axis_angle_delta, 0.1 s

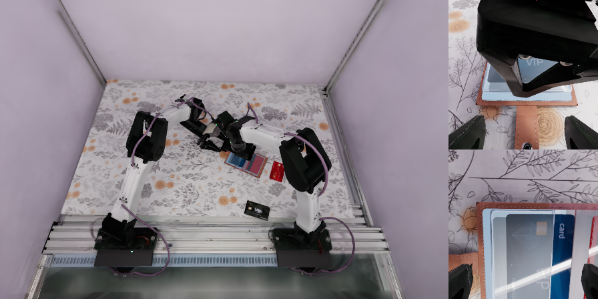R 338 -91 40, 22 -13 -97, -41 -91 2, 79. L 371 -17 43, -37 -81 -44, -91 42 1, 58. Camera -110 4 850, 49 -4 -87, 0 -100 4

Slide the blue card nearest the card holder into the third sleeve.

right position: -0.3 0.0 -1.2; rotation: 0.70 0.40 -0.59 0.9; gripper: 8.0
left rotation: -0.37 -0.82 -0.44 0.1; gripper: 5.8
